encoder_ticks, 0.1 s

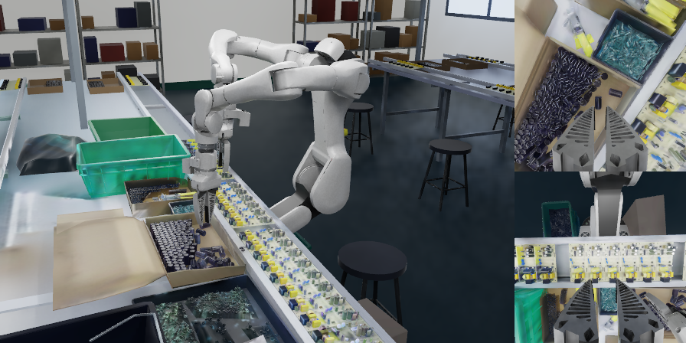R joints 22 -36 -106 -116 4 12 77, 402 -29 175, 5 0 -100, 0 100 0, 54. L joints -17 30 116 -89 -86 70 -9, 526 160 59, 7 6 -100, -86 -50 -9, 26. Camera 906 1753 826, -32 -88 -34, -94 34 0
2302,1642,837,730,2093,2184,2930,54,1849,2385,3368,1039,1069,2849,1945,26

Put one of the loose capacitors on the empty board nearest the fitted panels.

2302,1642,837,730,2093,2184,2930,54,1826,2371,3402,1045,1048,2819,1945,27
